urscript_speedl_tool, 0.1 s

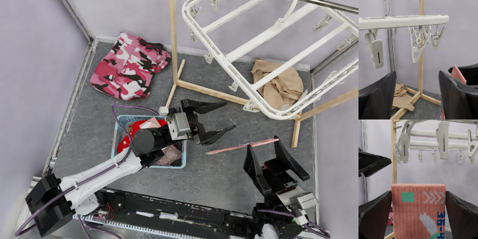R 229 514 76, -24 -67 70, 95 -1 31, 74. L 117 461 146, 85 -47 24, 27 -1 -96, 57. Camera 858, 0 96 28, 100 0 0

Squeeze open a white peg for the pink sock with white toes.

speedl(in_tool([0.000, 0.000, 0.000, 0.00, 0.00, 0.00]), a=5) # right
rq_move(67) # right
speedl(in_tool([-0.006, 0.000, 0.000, 0.00, 0.00, 0.00]), a=5) # left
rq_move(82) # left
